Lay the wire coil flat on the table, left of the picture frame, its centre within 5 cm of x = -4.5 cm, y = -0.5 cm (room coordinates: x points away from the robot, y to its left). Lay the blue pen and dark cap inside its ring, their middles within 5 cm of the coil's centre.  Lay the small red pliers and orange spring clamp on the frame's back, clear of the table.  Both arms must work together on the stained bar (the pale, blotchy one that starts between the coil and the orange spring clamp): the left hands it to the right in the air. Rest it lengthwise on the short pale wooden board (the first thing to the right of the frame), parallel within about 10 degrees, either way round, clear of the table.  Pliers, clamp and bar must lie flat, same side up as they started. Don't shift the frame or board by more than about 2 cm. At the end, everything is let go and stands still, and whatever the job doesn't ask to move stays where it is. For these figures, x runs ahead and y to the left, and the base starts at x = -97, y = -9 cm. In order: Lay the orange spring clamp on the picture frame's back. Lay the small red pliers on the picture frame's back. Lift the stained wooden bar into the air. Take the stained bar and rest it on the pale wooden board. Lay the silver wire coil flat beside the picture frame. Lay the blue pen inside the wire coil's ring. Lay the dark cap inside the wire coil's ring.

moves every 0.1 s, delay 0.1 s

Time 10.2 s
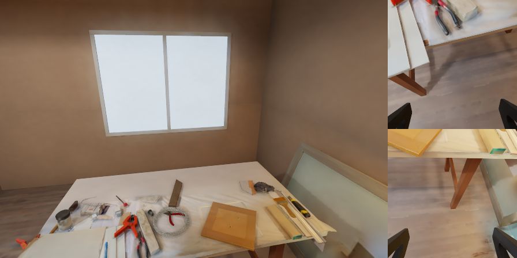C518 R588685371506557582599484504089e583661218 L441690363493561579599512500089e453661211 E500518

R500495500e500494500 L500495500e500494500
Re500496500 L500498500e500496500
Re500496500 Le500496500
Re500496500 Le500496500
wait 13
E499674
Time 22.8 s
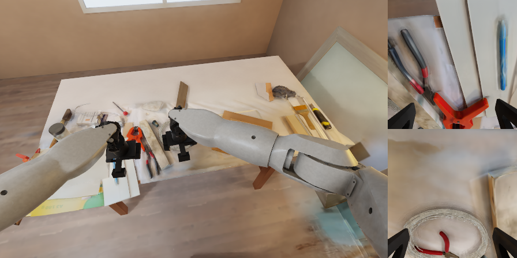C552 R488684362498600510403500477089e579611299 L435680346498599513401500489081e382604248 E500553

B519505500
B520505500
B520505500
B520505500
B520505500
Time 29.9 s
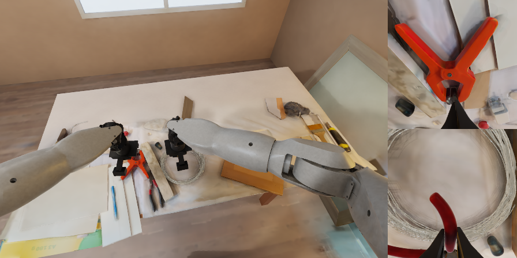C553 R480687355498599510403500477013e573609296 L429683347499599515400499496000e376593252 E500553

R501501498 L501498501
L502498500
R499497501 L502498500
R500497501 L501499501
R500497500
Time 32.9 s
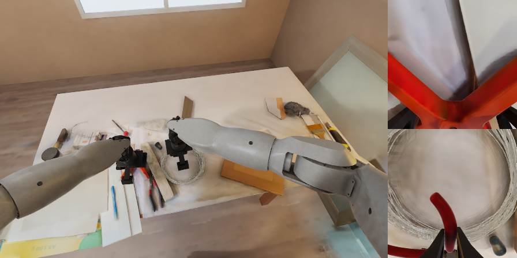C553 R481688354498600510403501477013e574608297 L430701346498599513400499491079e381599255 E500553

L501498501
hold
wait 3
L500499500500500500460
L500499500500500500460
L500499500500500500460
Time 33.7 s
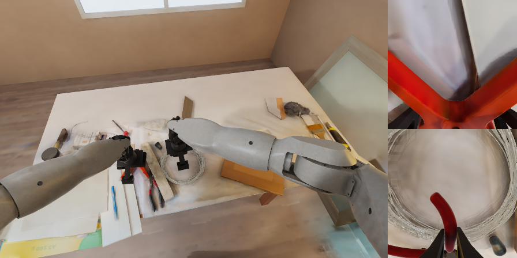C553 R481688354498600510403501477013e574608297 L430701346499599514400500491073e381599255 E500553

L500498500500500500460
L500499500500500501460
hold
hold
hold
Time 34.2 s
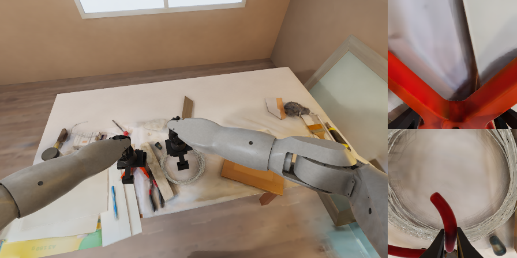C553 R481688354498600510403501477013e574608297 L431701347498599514400500491073e381599255 E500553

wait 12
L500493500
L500487500
L499479499
L498472500
L497459503
L496451504e484473499
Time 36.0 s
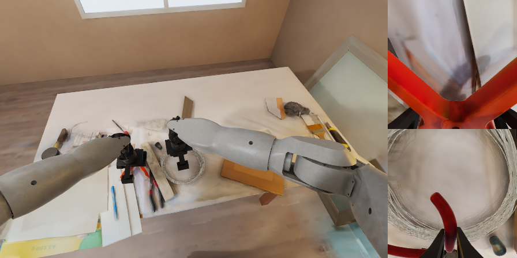C553 R481688354498600510403501477013e574608297 L432695345498599513400499491073e379597254 E500553

L497466504e489479501
L495481508
L495497501
L498501497
L499500498
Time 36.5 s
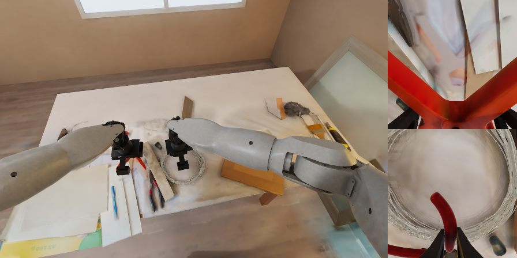C553 R481688354498600510403501477013e574608297 L431683348499599514400500491073e376591255 E500553

L499499499
hold
L499498500
L500498501
L500498501
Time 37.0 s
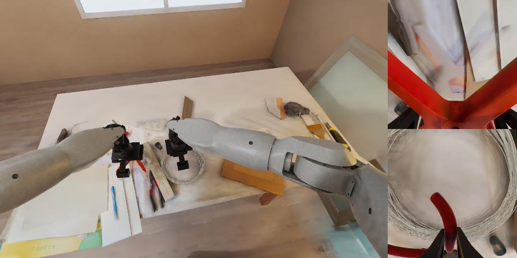C553 R481688354498600510403501477013e574608297 L431685346498599513400499491073e376591254 E500553

L499498501
L499498500
L500498501
L500498501
R507499501500501500490 L500498501
R515498502 L500498500
R533498504500504500490
R546499507500505500490
R559500509500506500490
R567501508499507499490 Le498491504
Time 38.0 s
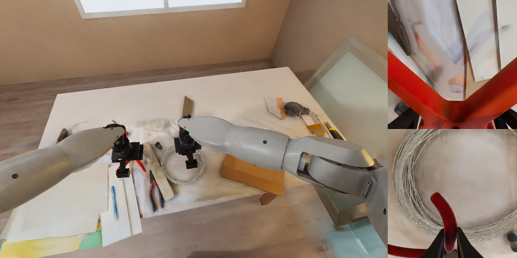C553 R492687356498599510402500481013e584607296 L431685346498599513400499491073e376591254 E500553

R569500507499508499490e550488492 Le498489505
R567499508500508499490e548487490 L500494504
R566498508500507500490 L500496503
R565497509500507500490 L499502497
R566497508500507500490 L500502496
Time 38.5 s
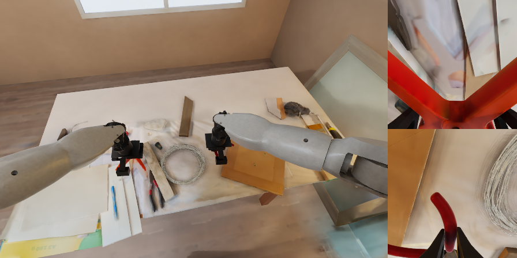C553 R524687361500600510400500494013e607603292 L431683347498599514400499491073e376589256 E500553

R567499507500507499490
R566498506500506500490
R565498506500506500490 Le499491504
R566500506500507499490 Le498490505
R566501506500507499490 L500493505
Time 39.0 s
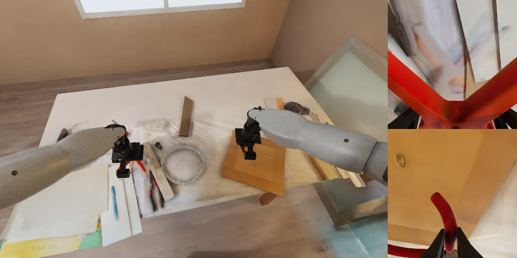C553 R555686366500599510400500506013e624598285 L431685345498599513400499492073e375588256 E500553

R551515504499505499490 L499497502
R537528502499503499490
R517531498 L500502497
R501529493
R494520495 L507499500
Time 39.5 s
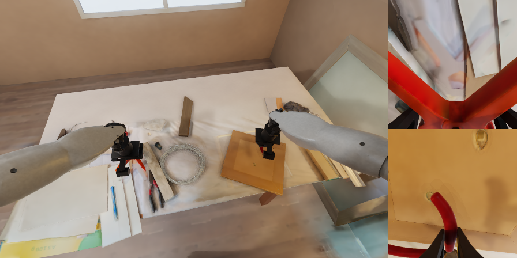C553 R576695370502599511401501514013e630597281 L430684347498599514400499491073e376587257 E500553

R495513498e494499505 L514499501
R499506500e498495505 L530499502
R501498504 L545499502
R501498502501501500518 L562499502
R500499499500500500518 L569498503
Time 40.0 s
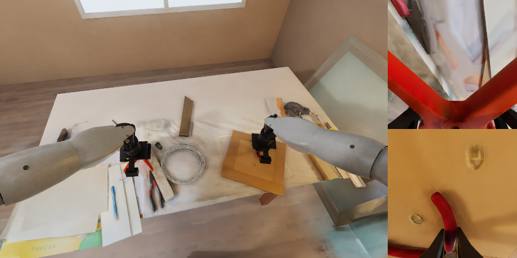C553 R573700368502600510401501512014e628599282 L441685347497599513401498490073e380590262 E500553

R500500499500500500515 L572498504
L573497505
R500485499 L571497505
R500470499 L570497506
R509455497499507503540 L570497505
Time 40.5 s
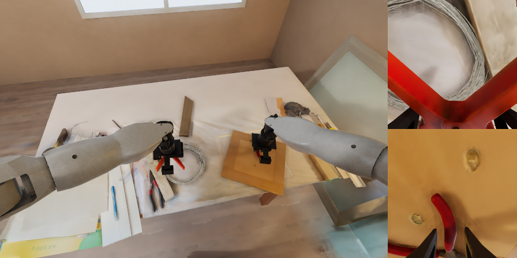C553 R573698367502600509401500512029e629597281 L474684350497599513400499491073e397598275 E500553

R519446497499515506540 L570497504
R530460493499522508538 L571497504
R537479488497526509518 L571497504
R539491483495527509507 L571497504
R537497477494527509500 L569496504e556512513
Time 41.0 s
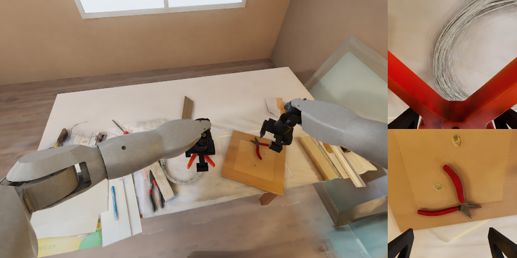C553 R582677366489599508411486544080e642590274 L505684353497599513400499491073e419604286 E500553

R522498484497515505500 L546496502e537509507
R522495488498515505500 L545498500
R511496493498511504500 L526501499
R516492491498515506500 L535501502
R514496493498511504500 L530499499
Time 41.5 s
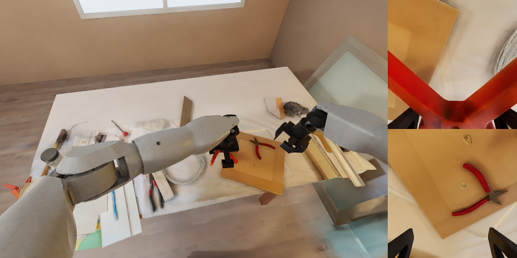C553 R593676360480598507431481569080e650587265 L527683356499599514400500491073e438608291 E500553

R521496488497515505500 L541500501
R516497492498512503500 L533498499
R521495489497516505500 L540500502
R514496492498511504500 L532498500
R519494489498515506500 L526514501
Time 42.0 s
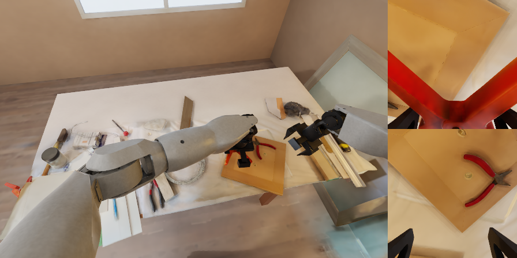C553 R600673357473596508451479585080e656585258 L543684357499599513400500490073e453609293 E500553

R527491487497522508500 L525528499
R531490483496526510500 L511532500
R538492481495527509500 L505528495
R537492481495527509500 L504518495
R534492481495526509500 L500513499
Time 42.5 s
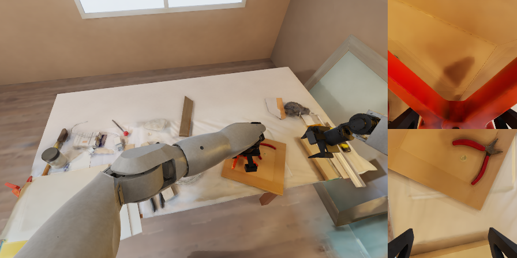C553 R613668352461591517493479598080e663579246 L550696357498599514400499491073e464611292 E500553

R532491481495526510500e513485468 L500505501
R533491482495526510500e512483469
R534492479495529511500e512479469 L501499499
R536496475494527509500
R537495477494526508500
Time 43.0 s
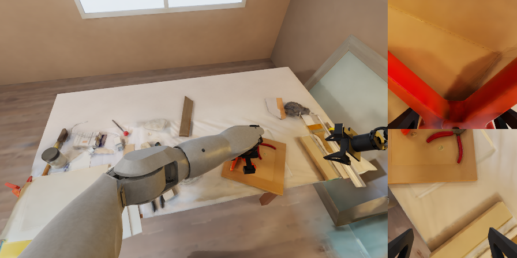C553 R627662346455583532543489590080e670571233 L550699357498599513400499491073e465612291 E500553

R533491481495526509500
R520493488497515505500
R507499493498503501500
hold
R497501499 L501498500
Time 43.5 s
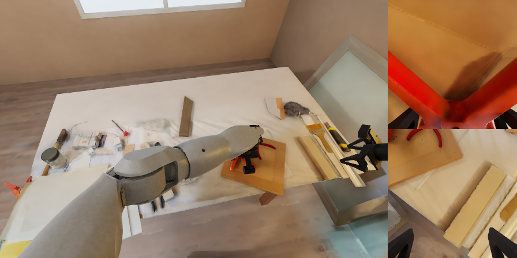C553 R639659341457581540567499574080e673563224 L550698357498599514400499491073e465612291 E500553

hold
hold
hold
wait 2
L500499500500500499516
L500499500500500499516
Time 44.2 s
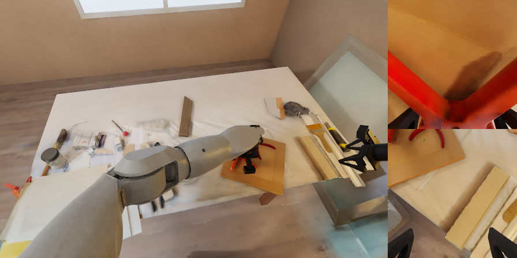C553 R638660341457581539566500575080e673563225 L550698357498599514400499491073e466612291 E500553

L499499500500500500514
hold
hold
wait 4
L500486500
L500473500
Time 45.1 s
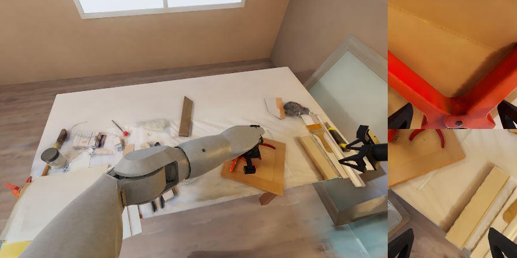C553 R638660341457581539566500575080e673563225 L550698357498599514400499492086e464612291 E500553

L491457502500499499484
L481448506500497499484
L456465508498495499492
L437487508496493499500
L425501505495492500500
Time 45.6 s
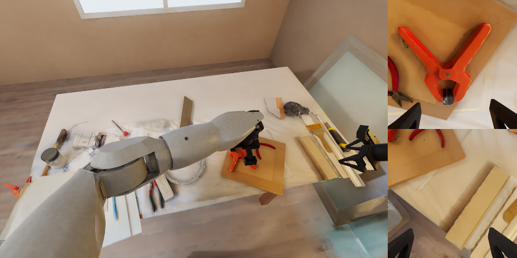C553 R638660341457581539566500575080e673563225 L544678358502599512401503489070e452608294 E500553

L422507502494492501500
L427506500494492500500
L431503501494493500500
L434499502495493499500
L433499502495492499500e457497482
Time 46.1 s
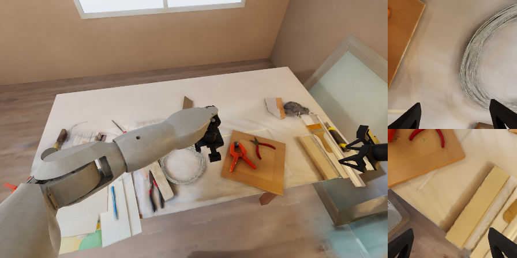C553 R638660341457581539566500575080e673563225 L509681357501600502403501476070e426607288 E500553

L432500502495492499500e459497481
L430503500494493500500
L430505499494493500500
L431503500494493499500
L431501501494492499500
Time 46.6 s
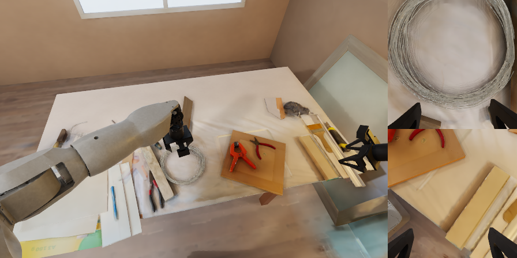C553 R638660341457581539566500575080e673563225 L477680357504600493406502465070e408604280 E500553

L431499503495492500500
L436508502495493500500
L442518501495494499500
L466513501497496500500
L490506498
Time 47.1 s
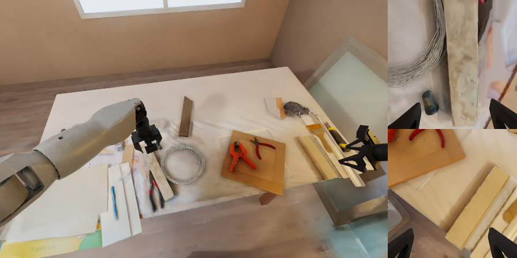C553 R638660341457581539566500575080e673563225 L446684359507599485411499454070e397600273 E500553

L505499499
L506499499
L503499500
hold
hold
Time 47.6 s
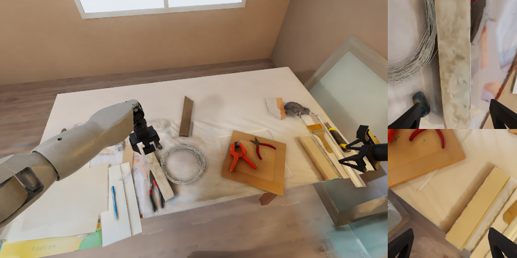C553 R638660341457581539566500575080e673563225 L446685358507599485411499454070e397601273 E500553

hold
L500508499
L499518499500499500500
L498529498
L498537495
L500531495
L501522497
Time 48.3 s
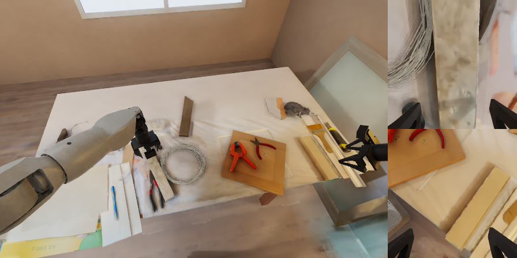C553 R638660341457581539566500575080e673563225 L445696358508599485412500452070e400604273 E500553

L500514500
L500509501
L499505500
hold
L499499500500500500460
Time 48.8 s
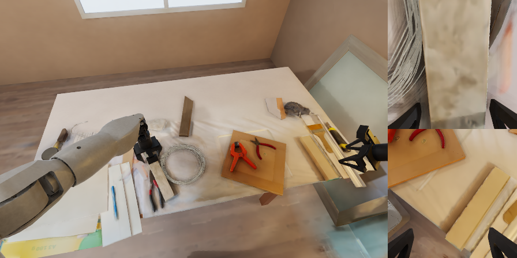C553 R638660341457581539566500575080e673563225 L446703357508598484412499453070e403607273 E500553

L499499500500500500460
L499499500500500500460
L499498501500500500460
L499498501500500500460
L499499500500500500460
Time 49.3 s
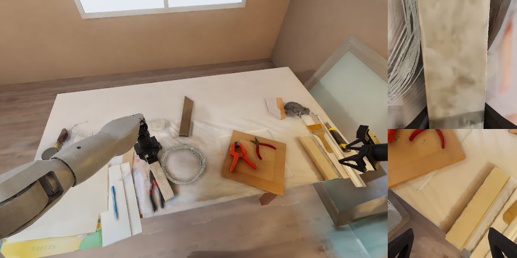C553 R638660341457581539566500575080e673563225 L446703357508598484412499453045e403607273 E500553

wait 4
L499488500
L499476500
L500459500
L499445504
L498459507
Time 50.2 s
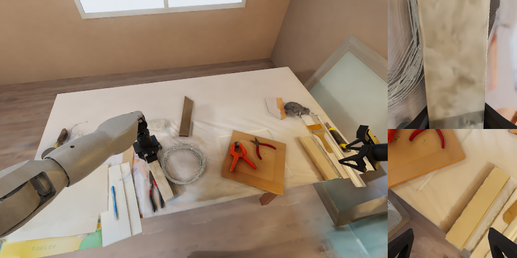C553 R638660341457581539566500575080e673563225 L446695355507598482412498453045e400605272 E500553

L498481506
L499497501
L502502496
L503500497
L502498499
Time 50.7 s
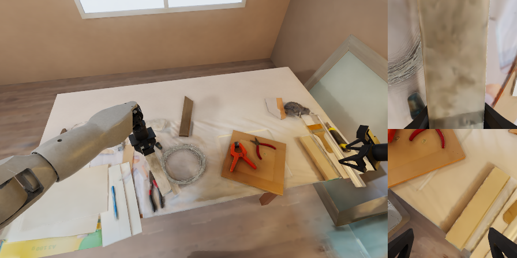C553 R638660341457581539566500575080e673563225 L445687357507598484412499453045e396601272 E500553

L502497501
L502496502
L502496502
L501497501
hold
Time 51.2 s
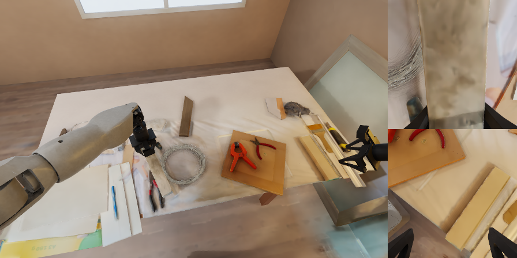C553 R638660341457581539566500575080e673563225 L445688357508598484412499453045e396602272 E500553

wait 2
R492498499 L508497499500499500490
R484498498 L516495498500498500490
R467497495501501501500 L534492497500496500490
R456497493 L547490496500495499490
R442497489500501502500 L559488495500495499490
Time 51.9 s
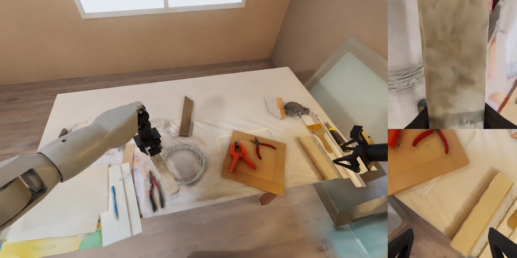C553 R630659340457581541567498574080e673564225 L452686356507599484415498448045e399603273 E500553

R437496490 L563487494500495499490
R432497488500500502500 L564487493500495499490
R430497489501500503500 L564486494501495499490
R431497488501501503500 L562486494501494499490
R432497488 L562486495500494500490
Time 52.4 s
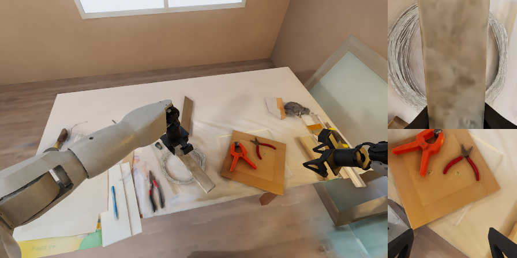C553 R600658335457579544569498572080e671568227 L482680354510599486422499438045e410606279 E500553

R431497488500500502500 L562486495500494500490
R430497488501500502500 L563486495500495499490
R429497488500501503500e485539513 L539491496
R429497487e481544514 L514496499
R427499486500501502500e476548516 L497500501
